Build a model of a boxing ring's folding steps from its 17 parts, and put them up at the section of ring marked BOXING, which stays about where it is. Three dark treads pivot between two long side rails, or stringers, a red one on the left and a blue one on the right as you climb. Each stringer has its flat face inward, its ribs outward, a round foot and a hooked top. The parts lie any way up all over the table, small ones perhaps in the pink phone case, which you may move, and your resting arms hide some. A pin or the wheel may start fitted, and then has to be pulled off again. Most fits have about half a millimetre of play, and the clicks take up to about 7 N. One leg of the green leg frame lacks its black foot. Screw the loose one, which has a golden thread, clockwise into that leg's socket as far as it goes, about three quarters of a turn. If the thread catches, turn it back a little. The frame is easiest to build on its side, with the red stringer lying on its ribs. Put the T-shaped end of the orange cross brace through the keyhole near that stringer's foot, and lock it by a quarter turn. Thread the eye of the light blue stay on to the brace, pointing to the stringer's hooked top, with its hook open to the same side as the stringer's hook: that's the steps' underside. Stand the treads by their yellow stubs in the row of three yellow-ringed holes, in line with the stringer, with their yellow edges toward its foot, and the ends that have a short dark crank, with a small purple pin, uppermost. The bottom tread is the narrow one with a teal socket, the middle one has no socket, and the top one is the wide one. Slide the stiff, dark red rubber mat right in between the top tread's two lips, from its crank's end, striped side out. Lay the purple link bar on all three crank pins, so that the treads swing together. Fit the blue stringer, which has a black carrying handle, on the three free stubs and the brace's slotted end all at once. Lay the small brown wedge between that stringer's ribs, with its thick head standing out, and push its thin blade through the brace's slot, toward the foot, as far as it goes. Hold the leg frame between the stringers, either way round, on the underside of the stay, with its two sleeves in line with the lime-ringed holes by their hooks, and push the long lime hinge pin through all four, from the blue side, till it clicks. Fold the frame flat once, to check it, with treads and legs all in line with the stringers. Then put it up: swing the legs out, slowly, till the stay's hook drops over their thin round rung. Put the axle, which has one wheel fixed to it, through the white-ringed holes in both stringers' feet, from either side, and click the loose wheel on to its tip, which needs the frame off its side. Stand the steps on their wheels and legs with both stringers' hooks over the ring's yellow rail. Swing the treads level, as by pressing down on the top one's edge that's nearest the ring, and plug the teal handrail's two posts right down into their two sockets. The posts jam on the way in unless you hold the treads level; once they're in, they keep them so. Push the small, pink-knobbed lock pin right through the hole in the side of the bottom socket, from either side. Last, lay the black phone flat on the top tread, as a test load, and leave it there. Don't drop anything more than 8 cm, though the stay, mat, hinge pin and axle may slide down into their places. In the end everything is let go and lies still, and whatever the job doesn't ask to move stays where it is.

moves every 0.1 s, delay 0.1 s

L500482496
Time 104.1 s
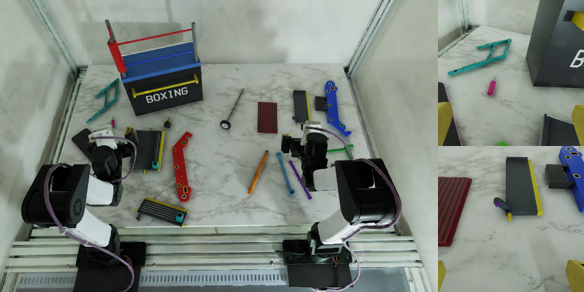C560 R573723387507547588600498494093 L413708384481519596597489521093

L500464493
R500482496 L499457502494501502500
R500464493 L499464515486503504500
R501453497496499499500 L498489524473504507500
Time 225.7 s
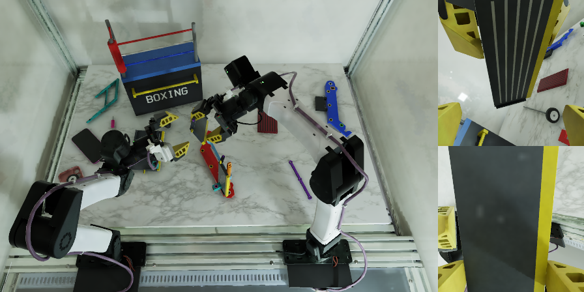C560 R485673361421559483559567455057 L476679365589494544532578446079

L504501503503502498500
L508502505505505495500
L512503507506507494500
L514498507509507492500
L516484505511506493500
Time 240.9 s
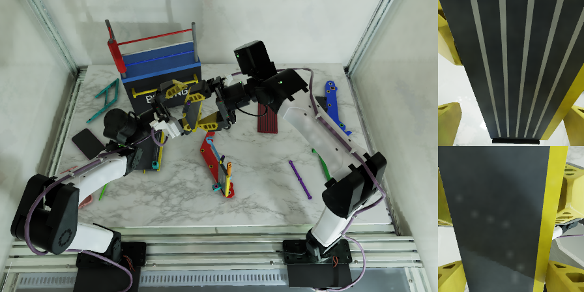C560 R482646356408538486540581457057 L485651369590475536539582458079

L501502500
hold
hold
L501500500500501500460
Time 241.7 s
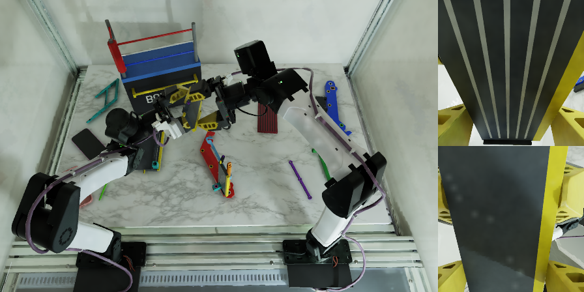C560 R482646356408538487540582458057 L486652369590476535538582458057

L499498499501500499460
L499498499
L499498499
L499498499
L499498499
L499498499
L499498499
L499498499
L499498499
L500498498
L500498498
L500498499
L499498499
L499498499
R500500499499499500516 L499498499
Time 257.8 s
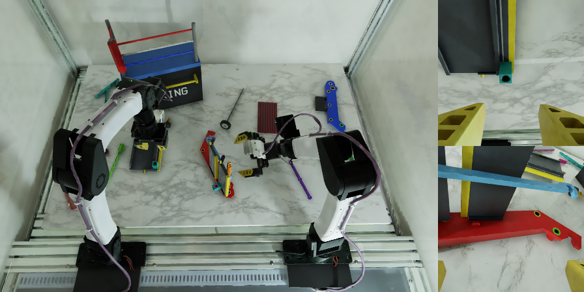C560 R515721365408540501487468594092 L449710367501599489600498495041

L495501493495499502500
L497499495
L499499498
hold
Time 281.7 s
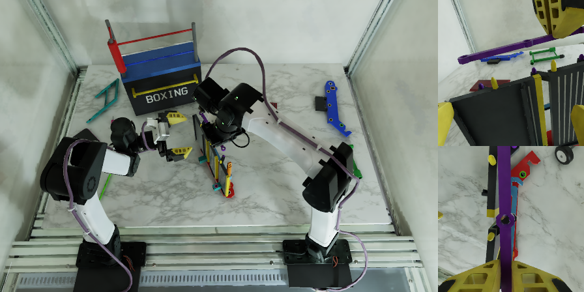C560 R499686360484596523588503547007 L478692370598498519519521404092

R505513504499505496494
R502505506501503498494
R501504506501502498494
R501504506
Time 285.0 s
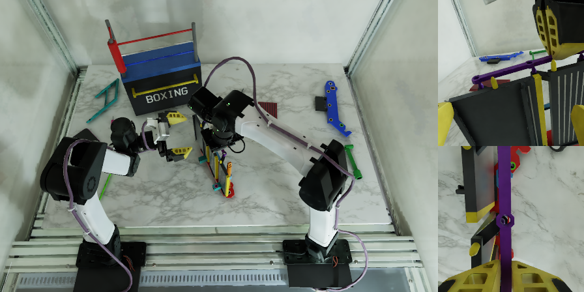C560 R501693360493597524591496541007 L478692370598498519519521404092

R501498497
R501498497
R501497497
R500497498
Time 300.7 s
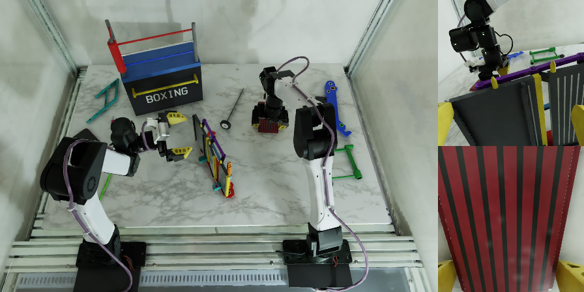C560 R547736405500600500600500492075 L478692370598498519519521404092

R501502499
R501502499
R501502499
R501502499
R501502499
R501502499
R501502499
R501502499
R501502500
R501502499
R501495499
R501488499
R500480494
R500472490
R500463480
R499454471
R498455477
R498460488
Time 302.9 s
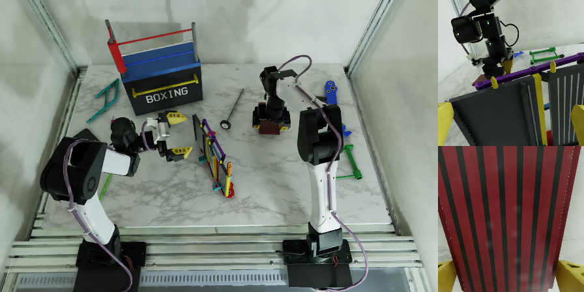C560 R546729399500600499600500494075 L478692370598498519519521404092

R501479495
R500482498
R499488500
R499495502
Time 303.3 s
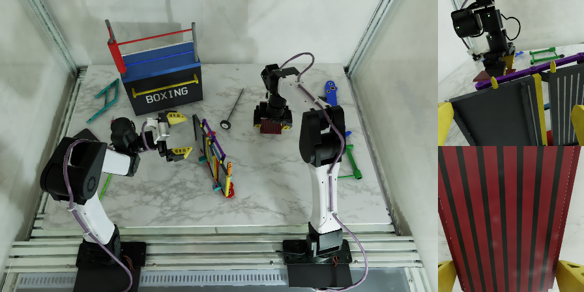C560 R547725397500600499600499493075 L478692370598498519519521404092

R499499503
R499499504
R499500504
R499502503
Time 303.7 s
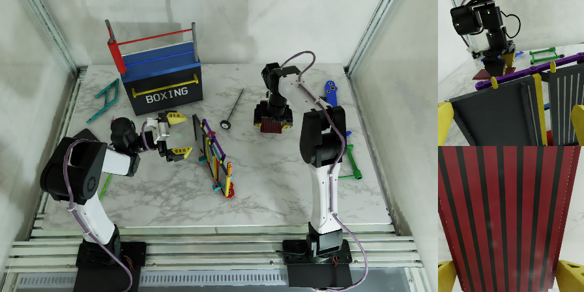C560 R547724397500600500600500492075 L478692370598498519519521404092

R499502502
R499503501
R500503501
R500504500
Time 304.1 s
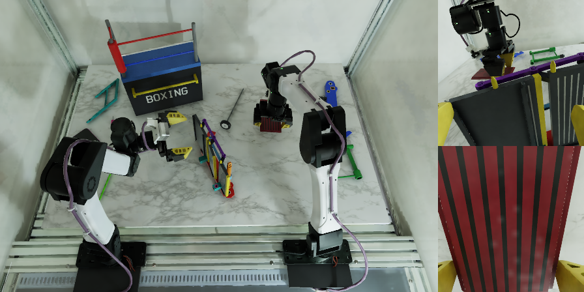C560 R546723398500600500600500492075 L478692370598498519519521404092

R500504501
R500503500
R500503500 L492504522498490504500
R500503500 L484508544496480509500
R508502474500492499490 L474514558494473516500
R515501448500483499490 L465518562493469521500
R521497426500476499490 L458523549491470526500
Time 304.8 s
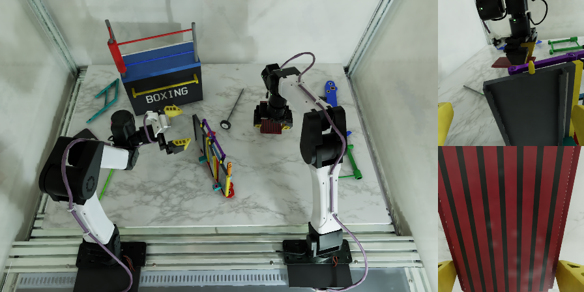C560 R547724397500600500600500492075 L476694379595504531529521407092

R521485430505471502490 L453528538489472530500
R519483438509469504490 L448531522486476535500
R519489437508468503490 L445531510484480538500
R515495432506465502490 L441529492482485540500
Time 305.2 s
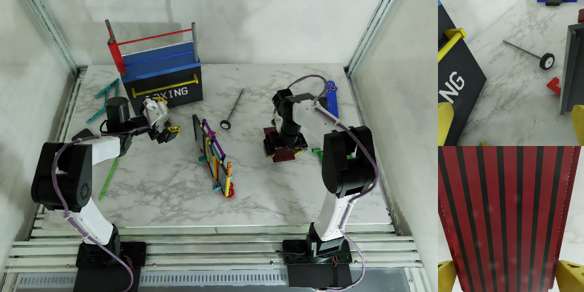C560 R555722365502600495598499519075 L462701395576534556550525417092

R510498429504463501490 L439527477480489542500
R498499430504460501490 L437522459477495543500
R487499431503457501490 L437516446474499543500
R477501433501457500490 L438507431471505541500
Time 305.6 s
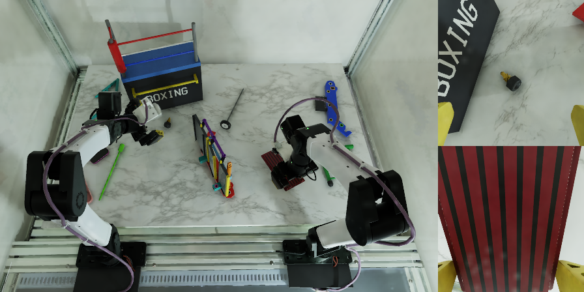C560 R557720342500600500586500552075 L445708393549568555549531418092

R473503433499458499490 L439501419469508540500
R471504432497460498490 L443493409467513537500
R472505433497462497490 L447486402465515534500
R472505435497465496490 L455480404466517528500
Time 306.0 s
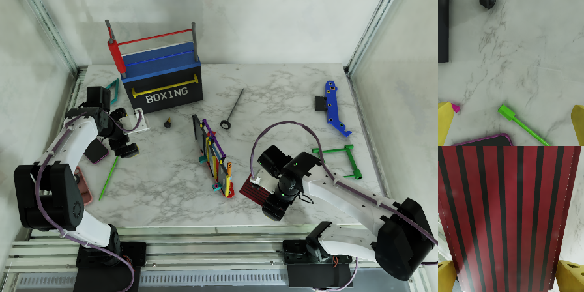C560 R544719322497600503550499587075 L428708375521592533533525409092

R472505438497469496490 L460476407467517524500
R465505451498477496490 L473481428475513516500
R454504464499483497490 L484486448482508510500
R436500485500492500490 L492490465488505505500
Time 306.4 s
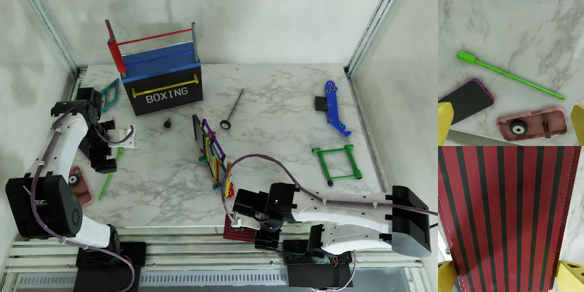C560 R533721302501600500511500599075 L418704357503600508517508402092

R422497498501498504490 L495491476492502503500
R416497507501502506490 L497491481495501502500
R416498508501503506490 L498491483496501501500
R422499517501504504490 L498492484496501501500
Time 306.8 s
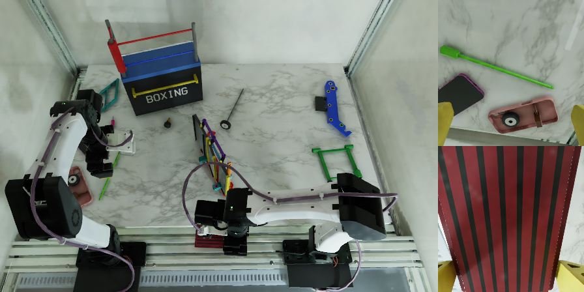C560 R510721301503600500506500600075 L417703353501600503514503401092

R426500525501505503490 L499494487496500500500
R441502538500507501490 L500497491497500500500
R457503548500509499490 L500500494
R472506555500511496490 L500501497
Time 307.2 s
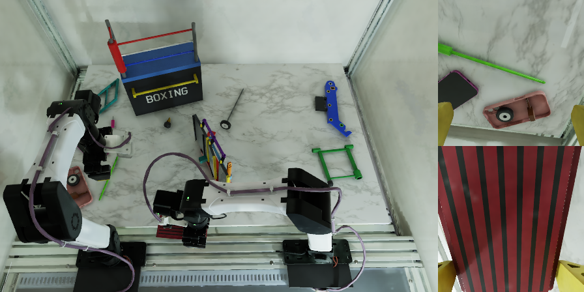C560 R483720308496600501511500599075 L417701350500600501513501401092

R478508555499510495490
R488522538499505495490
R498534523499502495490
R506537508499499495490
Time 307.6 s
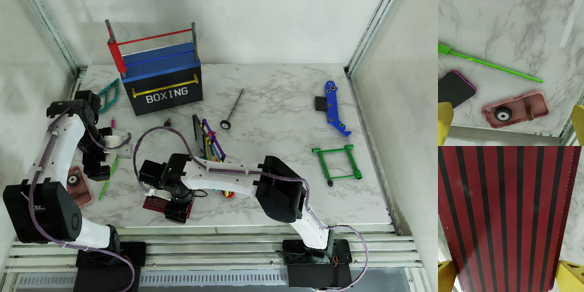C560 R474723324496600501524500597075 L417701350500600500513500401092

R503536504499498497490
R502533503
R501530504
R501523503
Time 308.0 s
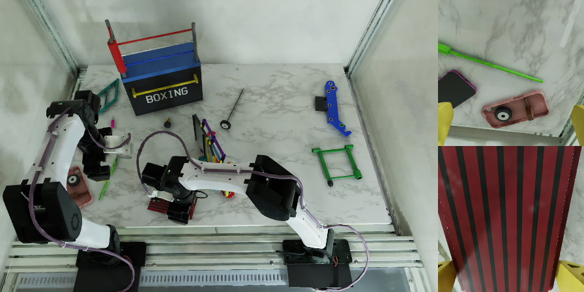C560 R475730325500600500524500597075 L417701350500600500513500401092

R501518503
R502514503
R503514503
R504514502
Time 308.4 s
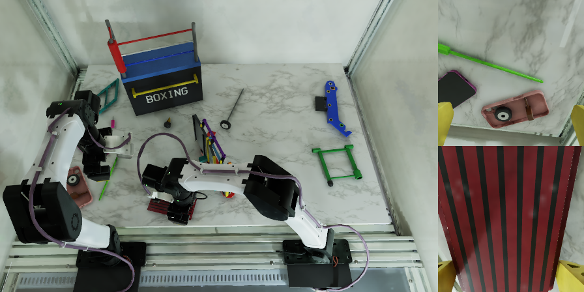C560 R474732325499600500524500597075 L417701350500600500513500401092

R504514502
R504512501
R502508501
R501502501
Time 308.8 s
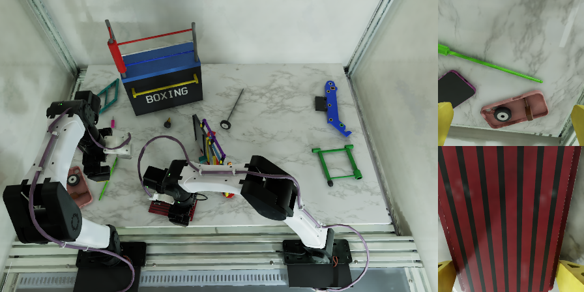C560 R475735325500600500522500597075 L417701350500600500513500401092

hold
hold
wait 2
R501500501500500500518
R501500501500500500518
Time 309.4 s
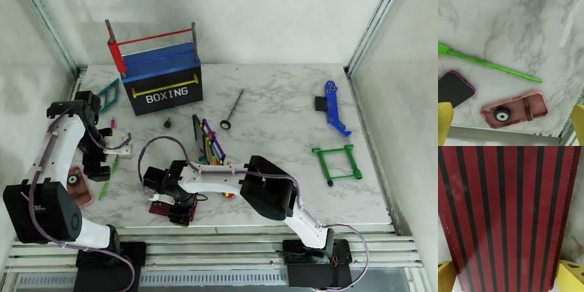C560 R475736325500600500522500598075 L417701349500600500513500401092

R501500501500500500517
hold
hold
hold
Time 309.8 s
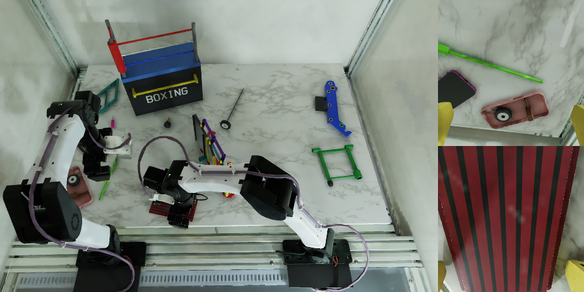C560 R474736325500600500522500598092 L417701350500600500513500401092

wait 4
R501492501
R501484501
R501475500
R501466500
R494451500499501503500
R487440502499501506500
R477426508495502514500
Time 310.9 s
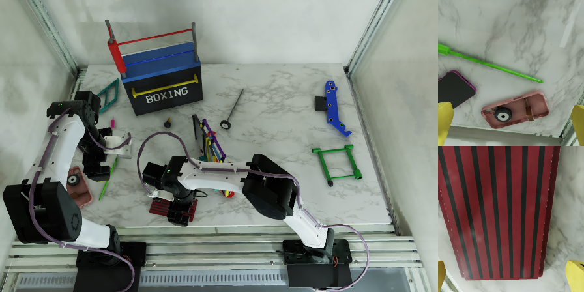C560 R474731327500600500523500597092 L417701350500600500513500401092

R470417512491503520500
R472411517489503526500
R475410518487502529500
R485413519486500531500
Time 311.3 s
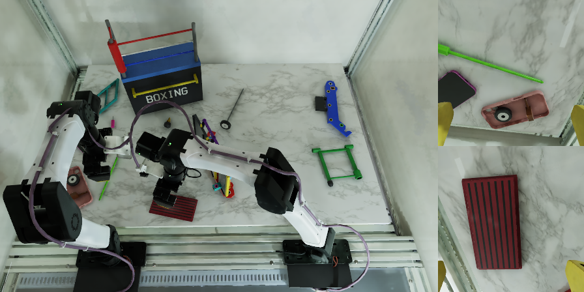C560 R464711336479598496528510596092 L417701350500600500513500401092

R488409522487499534500
R496410529489498538500
R502409534491498541500
R513418540495498542500
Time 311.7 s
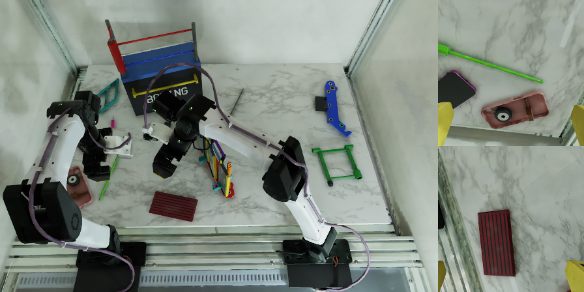C560 R463694350453587486529530591092 L417701350500600500513500401092

R518427546498498544500
R527449544500498541500
R531464544502498539500
R536480536504499535500
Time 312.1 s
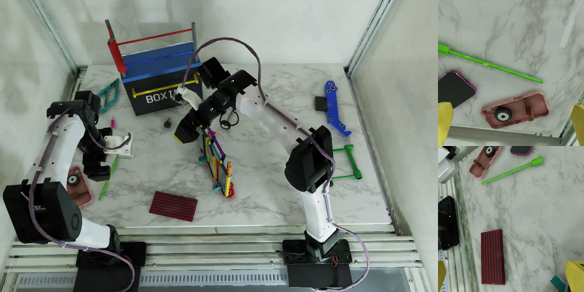C560 R473683366429569485526545586092 L417701350500600500513500401092

R538487531506499533500
R541496521506500529500
R544511516503502523500
R540518509501502519500
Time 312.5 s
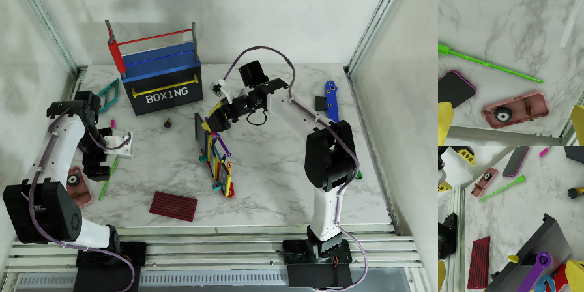C560 R493691380412547491521556580092 L417701350500600500513500401092

R535511506503502518500
R515491503508499516500
R501478501510496513500
R491469500511494511500
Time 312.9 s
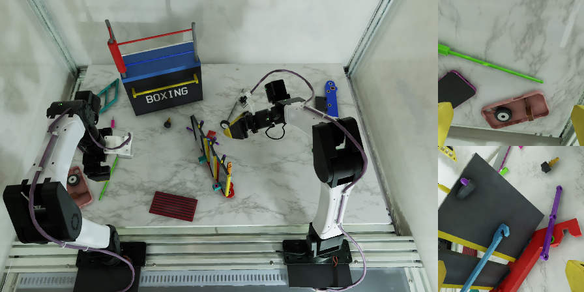C560 R507704382408539496524564573092 L417701350500600500513500401092

R489470498509494509500
R490472497508495508500
R490473498508495507500
R491475498507496506500
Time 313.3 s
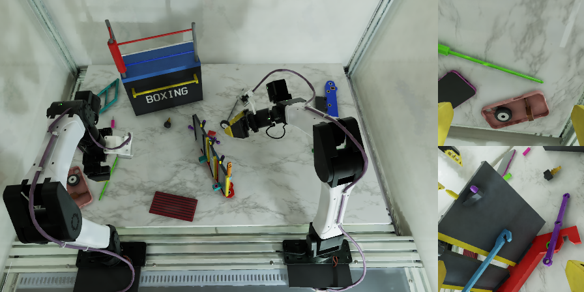C560 R507703383406535496520562576092 L417701350500600500513500401092

R493480498506497504500
R496485500505498502500
R498491502
R500497502
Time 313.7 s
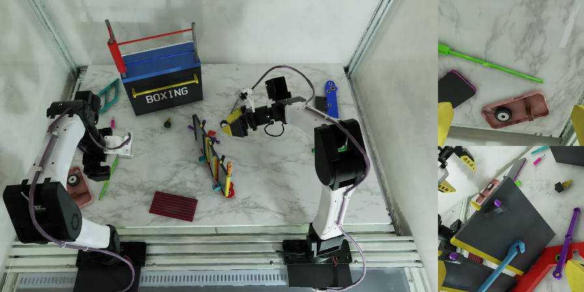C560 R505697382405531494514559580092 L417701350500600500513500401092

hold
R500504499
R501503499
R501503499
R501503499
R501503499
R500503499
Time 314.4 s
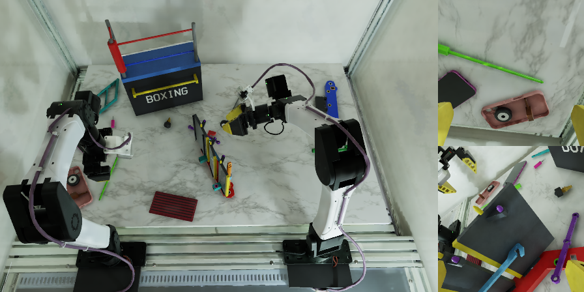C560 R505696383405531495514557581092 L417701350500600500513500401092

R500503500
R500503500
R500502500
R500502501
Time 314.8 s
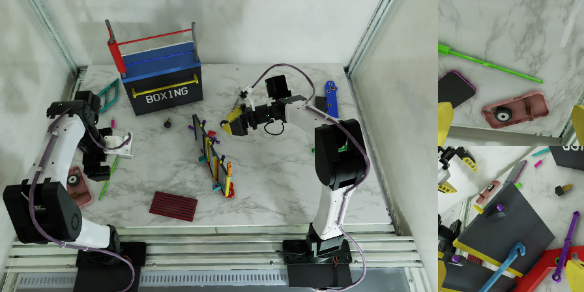C560 R505696382405531494514558580092 L417701350500600500513500401092

R500502501
R500502501
hold
hold
